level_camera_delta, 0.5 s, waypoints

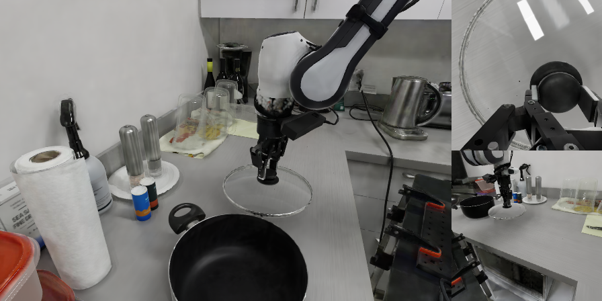R 118 368 574, 1 100 -2, -72 -1 -69, 46. Camera 486, 1 47 88, 100 -1 0

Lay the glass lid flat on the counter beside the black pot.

R502545503503499501460
